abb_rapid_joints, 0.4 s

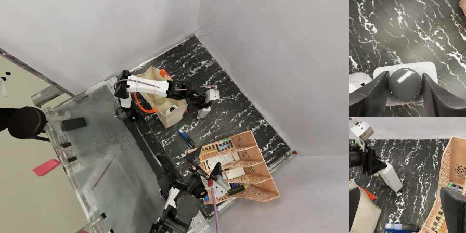R joints 29 47 90 -49 12 15, 201 -222 458, 96 28 -10, 25 -94 -23, 91. L joints -38 103 93 -22 -1 0, 408 -10 225, 68 -50 -53, -59 -80 -1, 35. Camera 91 -147 1044, 14 21 -97, 83 -55 0
T_ROB_R: MoveAbsJ [28.6,47.2,90.5,-49.0,12.3,15.5], vmax, fine, tool0;
T_ROB_R: g_MoveTo 91.2;
T_ROB_L: MoveAbsJ [-37.7,103.0,92.9,-22.4,-0.9,-0.2], vmax, fine, tool0;
T_ROB_L: g_MoveTo 34.9;

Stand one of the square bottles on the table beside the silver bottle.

T_ROB_L: MoveAbsJ [-37.4,104.8,87.8,-15.7,-0.5,-0.3], vmax, fine, tool0;
T_ROB_L: g_MoveTo 0.0;
